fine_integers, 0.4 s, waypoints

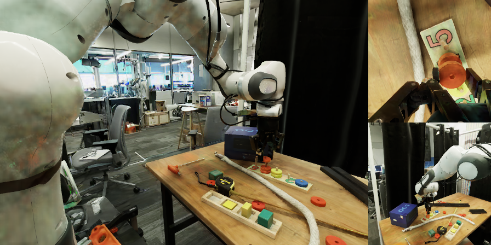R 687 -13 73, 1 2 -100, 91 -41 0, 35. Camera 34 -300 355, 64 74 -21, 75 -66 -3
68743,-1281,7346,-26289,-16922,-315,3549

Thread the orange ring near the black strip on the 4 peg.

69075,-1572,7114,-26564,-16794,36,0
